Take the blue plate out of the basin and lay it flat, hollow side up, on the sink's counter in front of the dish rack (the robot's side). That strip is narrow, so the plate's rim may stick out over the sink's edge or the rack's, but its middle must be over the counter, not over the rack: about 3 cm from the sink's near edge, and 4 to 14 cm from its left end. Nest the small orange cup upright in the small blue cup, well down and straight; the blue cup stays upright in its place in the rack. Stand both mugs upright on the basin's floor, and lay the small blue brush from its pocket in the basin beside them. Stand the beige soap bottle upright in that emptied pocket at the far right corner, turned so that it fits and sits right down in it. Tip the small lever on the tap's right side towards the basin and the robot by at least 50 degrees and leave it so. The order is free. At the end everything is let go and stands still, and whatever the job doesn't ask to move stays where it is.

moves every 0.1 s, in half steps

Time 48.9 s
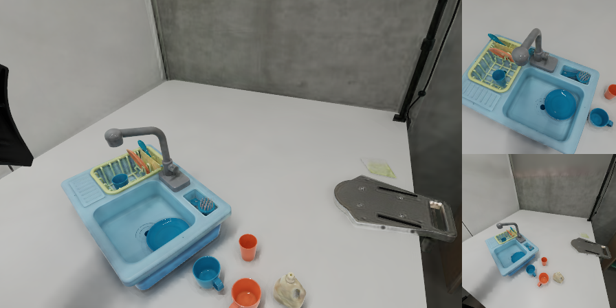C535 R429549323528568568592501461074

R517520506497504506460
R536542515492508511460
R551564522489512517460
R555582529485510522460
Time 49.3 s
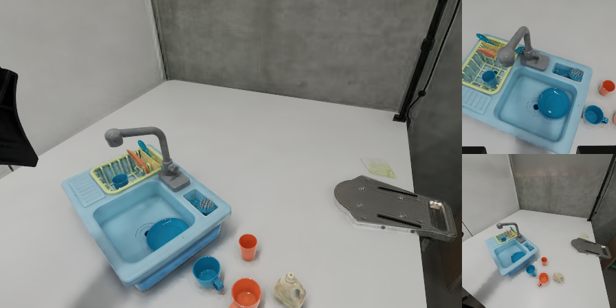C535 R435553324529571564590502456011

R540572526487506521480
R536566528489506522500
R541562532492508523500
R533550530495506519500
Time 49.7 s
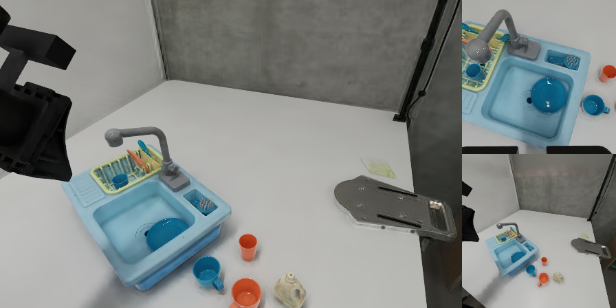C535 R443563327526577558587507451000

R535562526491508521500
R536570524490510524500
R528556521493508520500
R531564519491508521500
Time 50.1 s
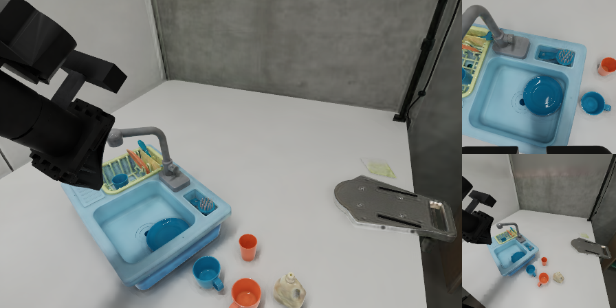C535 R449570330523581553584511447000

R531566519489508522500
R541574525489510525500
R544584521485512527500
R540590514482514530500
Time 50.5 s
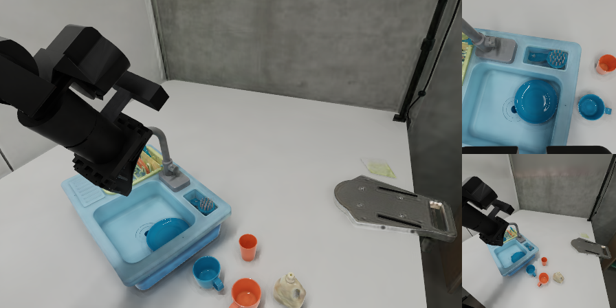C535 R457578335521585549580514442000

R534586511482512530500
R527584508482512530500
R523586501481512531500
R518590499480512534500
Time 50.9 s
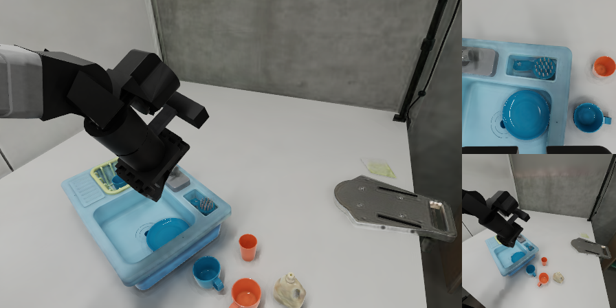C535 R466587340517588545576517437000

R514592497478512535500
R503596496479510532500
R491592496481508531500
R480582493482506529500
